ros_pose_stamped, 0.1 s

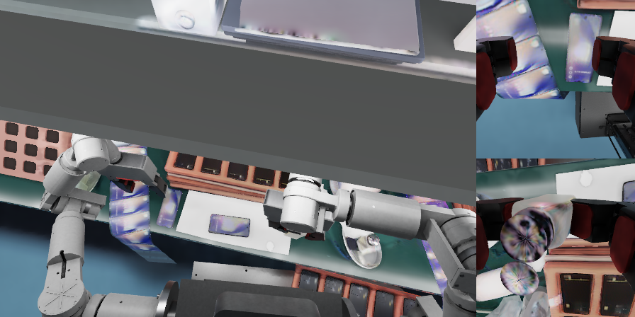R 276 -130 194, -2 -13 -99, 20 97 -13, 23. L 388 408 128, 0 -4 -100, -11 -99 4, 106. Camera 79 54 1171, 41 2 -91, 9 -100 2
right_pose: {position: {x: 0.2756, y: -0.1295, z: 0.1940}, orientation: {x: -0.103, y: -0.992, z: 0.067, w: 0.004}}
right_gripper: {position: 0.0230}
left_pose: {position: {x: 0.3877, y: 0.4081, z: 0.1280}, orientation: {x: 0.998, y: -0.056, z: 0.002, w: 0.022}}
left_gripper: {position: 0.1060}

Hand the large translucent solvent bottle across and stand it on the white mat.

right_pose: {position: {x: 0.2757, y: -0.1296, z: 0.1940}, orientation: {x: -0.103, y: -0.992, z: 0.067, w: 0.004}}
right_gripper: {position: 0.0136}
left_pose: {position: {x: 0.3805, y: 0.3723, z: 0.1158}, orientation: {x: 0.990, y: -0.128, z: -0.006, w: 0.065}}
